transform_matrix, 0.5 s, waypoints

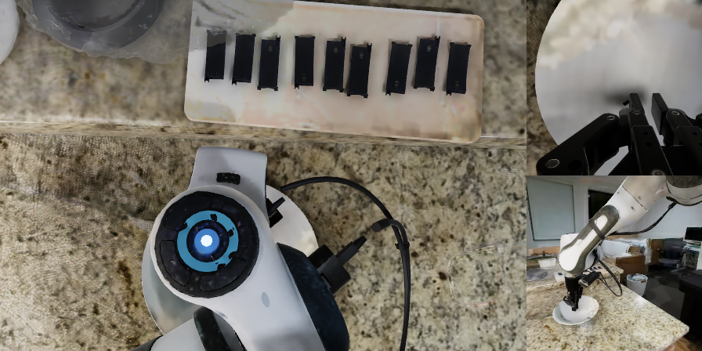R 560 264 26, 1 0 -100, -65 76 0, 16. Camera 554 222 803, 12 1 -99, 3 -100 -1
matrix: -0.762 -0.648 0.008 0.560 -0.648 0.762 0.002 0.264 -0.008 -0.004 -1.000 0.026; gripper: 0.016

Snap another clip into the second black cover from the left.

matrix: -0.762 -0.648 0.002 0.571 -0.648 0.762 -0.001 0.269 -0.001 -0.002 -1.000 0.032
